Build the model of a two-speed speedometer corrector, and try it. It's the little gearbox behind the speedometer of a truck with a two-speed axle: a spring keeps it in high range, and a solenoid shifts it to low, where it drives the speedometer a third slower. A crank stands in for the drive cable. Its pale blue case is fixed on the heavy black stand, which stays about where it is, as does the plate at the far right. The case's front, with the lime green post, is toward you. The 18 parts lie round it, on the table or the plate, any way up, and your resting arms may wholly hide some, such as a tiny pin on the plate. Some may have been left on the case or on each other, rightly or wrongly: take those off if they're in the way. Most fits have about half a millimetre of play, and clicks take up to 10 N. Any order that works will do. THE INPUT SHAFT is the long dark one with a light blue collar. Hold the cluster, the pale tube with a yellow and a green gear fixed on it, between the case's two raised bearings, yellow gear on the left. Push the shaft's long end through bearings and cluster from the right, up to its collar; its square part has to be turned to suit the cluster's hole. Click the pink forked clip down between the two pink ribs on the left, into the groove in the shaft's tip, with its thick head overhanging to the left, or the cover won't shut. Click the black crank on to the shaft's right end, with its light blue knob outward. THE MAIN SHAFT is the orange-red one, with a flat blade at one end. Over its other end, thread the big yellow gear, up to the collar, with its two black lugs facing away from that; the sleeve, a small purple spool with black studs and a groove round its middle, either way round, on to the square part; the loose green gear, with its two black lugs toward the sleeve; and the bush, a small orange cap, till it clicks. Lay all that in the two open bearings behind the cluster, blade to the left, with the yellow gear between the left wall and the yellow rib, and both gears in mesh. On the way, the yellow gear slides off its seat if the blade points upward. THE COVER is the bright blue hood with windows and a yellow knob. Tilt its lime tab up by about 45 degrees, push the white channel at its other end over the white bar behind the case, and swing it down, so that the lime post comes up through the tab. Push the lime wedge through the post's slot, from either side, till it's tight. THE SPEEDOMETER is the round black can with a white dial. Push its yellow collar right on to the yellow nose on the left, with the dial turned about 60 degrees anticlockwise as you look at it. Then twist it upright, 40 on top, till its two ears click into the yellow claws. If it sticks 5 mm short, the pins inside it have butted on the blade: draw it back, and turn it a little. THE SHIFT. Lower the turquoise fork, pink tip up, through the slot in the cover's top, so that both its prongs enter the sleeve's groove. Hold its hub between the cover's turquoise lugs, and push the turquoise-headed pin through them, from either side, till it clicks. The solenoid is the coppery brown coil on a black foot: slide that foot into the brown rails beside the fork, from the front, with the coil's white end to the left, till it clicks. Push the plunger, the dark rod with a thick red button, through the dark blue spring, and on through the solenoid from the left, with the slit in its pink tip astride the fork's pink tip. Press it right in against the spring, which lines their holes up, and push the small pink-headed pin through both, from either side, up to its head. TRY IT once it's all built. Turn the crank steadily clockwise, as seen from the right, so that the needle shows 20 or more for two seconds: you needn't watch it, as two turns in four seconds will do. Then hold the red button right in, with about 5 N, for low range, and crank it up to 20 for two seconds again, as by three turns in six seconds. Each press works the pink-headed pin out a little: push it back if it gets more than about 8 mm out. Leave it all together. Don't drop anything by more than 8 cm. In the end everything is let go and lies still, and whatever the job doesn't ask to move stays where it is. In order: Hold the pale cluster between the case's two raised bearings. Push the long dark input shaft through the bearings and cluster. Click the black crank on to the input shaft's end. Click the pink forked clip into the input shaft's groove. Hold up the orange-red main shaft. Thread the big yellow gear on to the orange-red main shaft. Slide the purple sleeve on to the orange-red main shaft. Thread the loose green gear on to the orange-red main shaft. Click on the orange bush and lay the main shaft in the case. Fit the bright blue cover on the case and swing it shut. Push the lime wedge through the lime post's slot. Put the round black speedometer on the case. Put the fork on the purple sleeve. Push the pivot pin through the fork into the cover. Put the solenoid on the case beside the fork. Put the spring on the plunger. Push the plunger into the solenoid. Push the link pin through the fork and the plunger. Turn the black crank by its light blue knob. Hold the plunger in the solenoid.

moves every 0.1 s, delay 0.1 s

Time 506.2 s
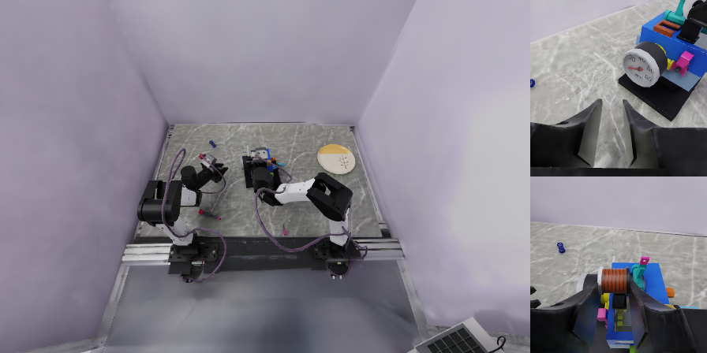C557 R487684404483502599599500517034 L454701400562508578578499438027

R498499503
R499499502
R500499502
R500499502
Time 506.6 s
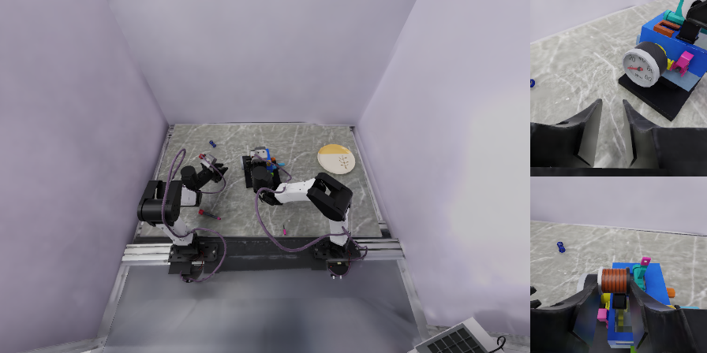C557 R487684404483503599599500517034 L454701400562508578578499438027

hold
hold
hold
hold
hold
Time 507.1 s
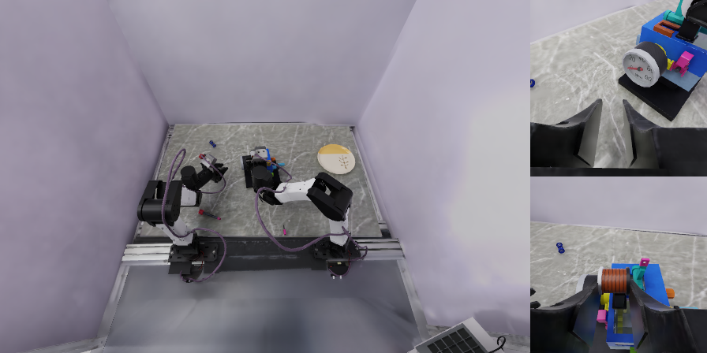C557 R487683405484502599599500516034 L454701400562508578578499438027

hold
R499501498502500500490
R499501496504500500490
R499501496504500500490
R499504496503499499490
R500510497
R500514497500500496490
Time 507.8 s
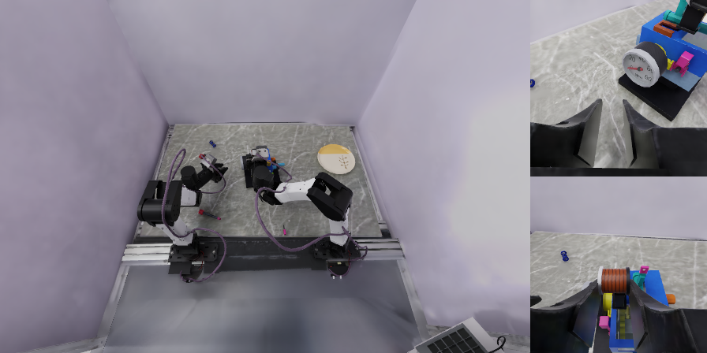C557 R487679405484497599599504516034 L454701400562508578578499438027

R500516496499500495490
R500517496498500495490
R501516497498500495490
R501511497499500497490
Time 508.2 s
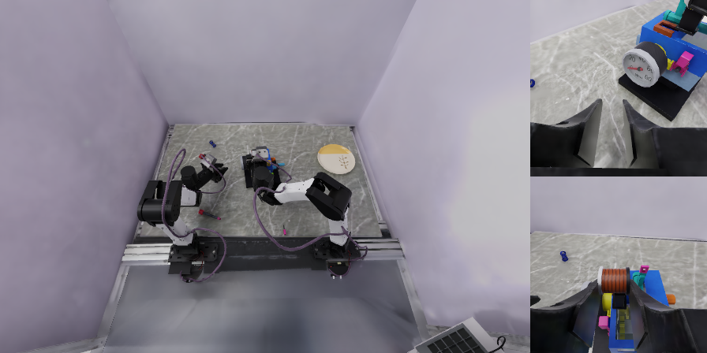C557 R487682405484498599599502516034 L454701400562508578578499438027

R500506498
R500502498
R499499499
hold
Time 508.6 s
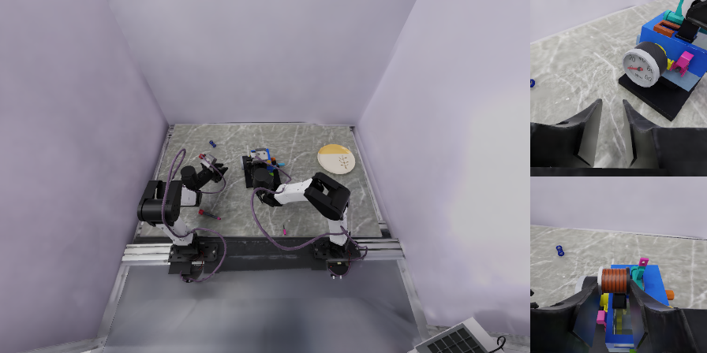C557 R487684404484498599599500516034 L454701400562508578578500438027

hold
hold
R500498500
R500498501
R500498501
R500498501
R500498501
R500498501
R500498501
R500498501
R500498501
R500498501
R500498501
hold
R499498500
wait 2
R500498501
R500498501
R499498500
R499498500
hold
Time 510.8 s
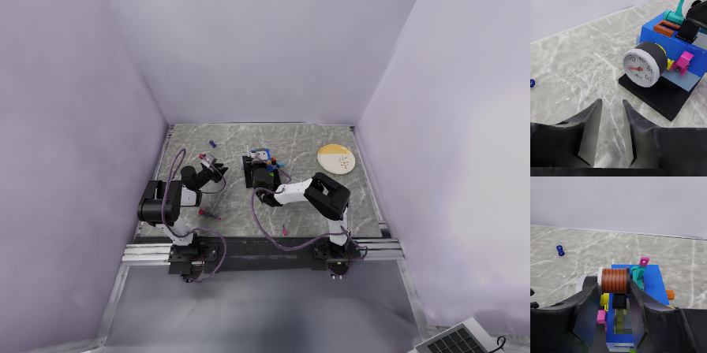C557 R487684404484499599599500516034 L454701400562508578578500438027

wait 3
R500498501
R500498501
R500498501
hold
hold
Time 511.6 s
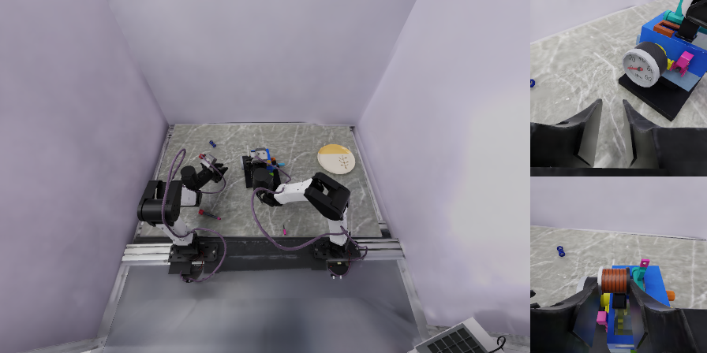C557 R487683404484499599599500516034 L454701400562508578578500438027

hold
R501500501
R501501502499500500490
R501501502
R500501503
R500500504
R500499505
R500500508501500500490
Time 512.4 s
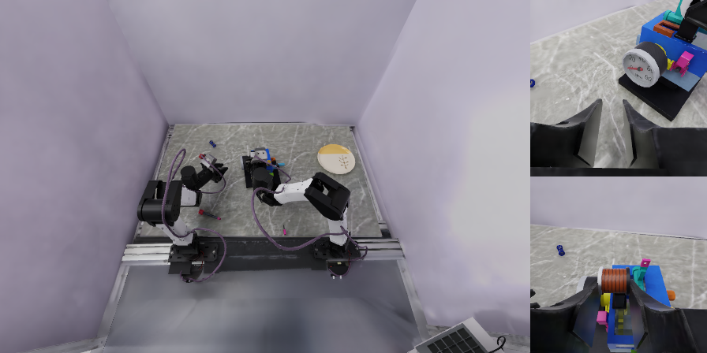C557 R487683405484499599599500516034 L454701400562508578578500438027

R500501510
R499502511502499500490
R499502513
R500500500500500500490
hold
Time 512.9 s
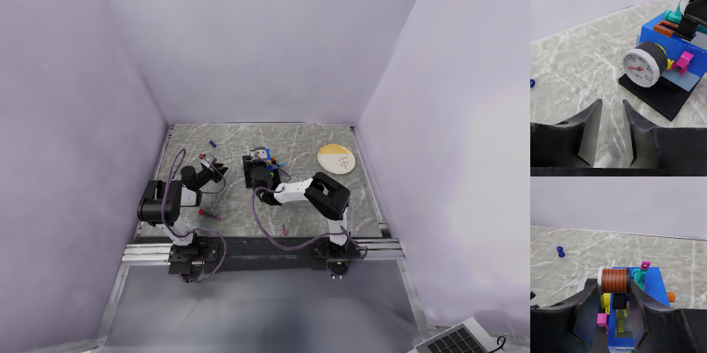C557 R487683405484499599599500516034 L454701400562508578578500438027

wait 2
R501501499
R501502498
R501502497
R501503495500499500490
R501503495
R502503496
R503503497
R503503497
R502501497
R501499498
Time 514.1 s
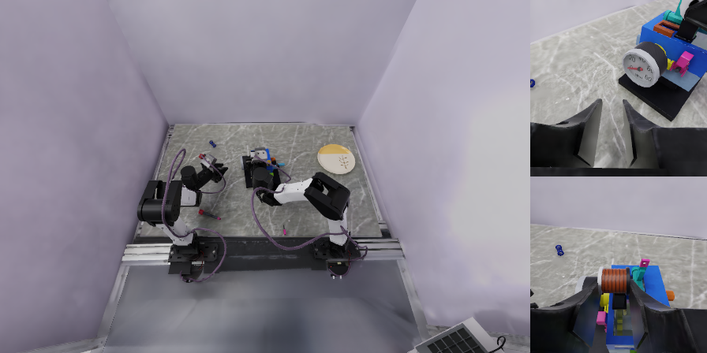C557 R487684405484499599599499516034 L454701400562508578578500438027

hold
hold
hold
hold
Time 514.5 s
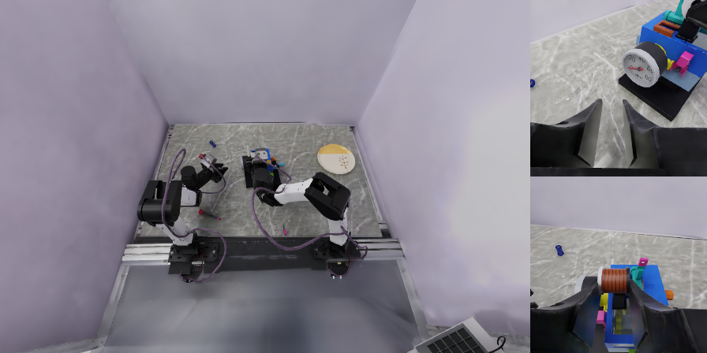C557 R487683404484499599599499516034 L454701400562508578578500438027

hold
R500500500
R500501501
R500501502
R500502502
R500502503
R499503503
R499502503
R498502503
R498502504
R498502505
R498503506
R498502507
R499502507
R499502506
R498502506
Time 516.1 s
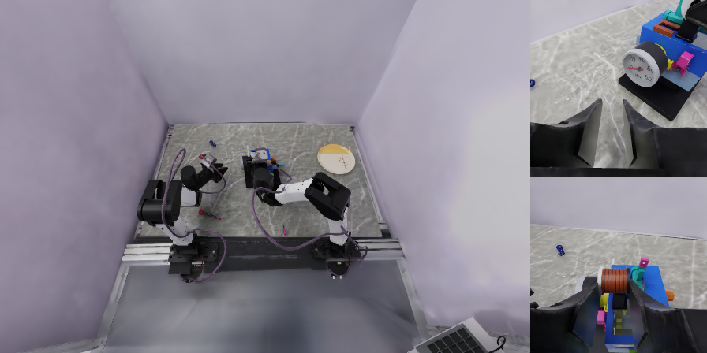C557 R487683405483499599599500517034 L454701400562508578578500438027

R498503505
R498502505
R498502505
R498502504
R497503503
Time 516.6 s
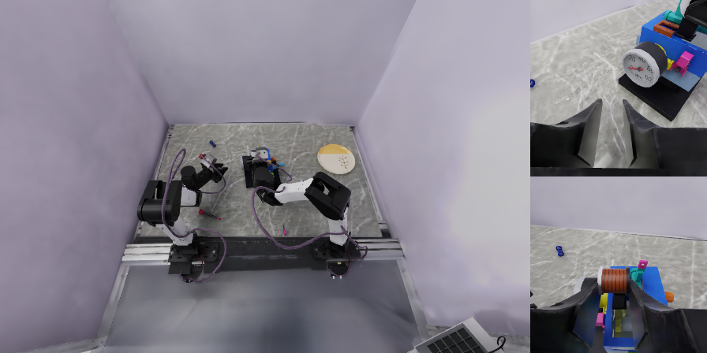C557 R487683405483499599599500517034 L454701400562508578578500438027

R498504503
R498503502
R499503501
R498503501
R498503501
R498503501
R497503501
R497503501
R497503502
